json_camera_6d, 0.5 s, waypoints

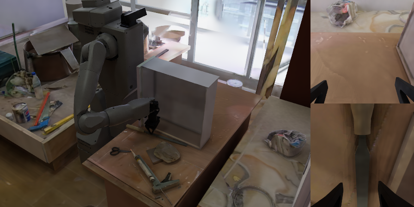R -18 180 1963, 0 83 56, 42 -51 75, 46. L 268 -11 2083, 77 60 -22, -56 47 -68, 89. Camera 1299, 0 -83 -56
{"right": {"position": [-0.018, 0.180, 1.963], "rotation": [-0.905, -0.240, 0.350, 0.424, -0.511, 0.748], "gripper": 0.046}, "left": {"position": [0.268, -0.011, 2.083], "rotation": [0.308, -0.646, -0.699, -0.564, 0.468, -0.680], "gripper": 0.089}}

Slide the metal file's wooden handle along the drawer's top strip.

{"right": {"position": [-0.011, 0.214, 1.976], "rotation": [-0.903, -0.240, 0.357, 0.430, -0.510, 0.745], "gripper": 0.045}, "left": {"position": [0.267, -0.011, 2.081], "rotation": [0.308, -0.646, -0.699, -0.564, 0.468, -0.680], "gripper": 0.089}}
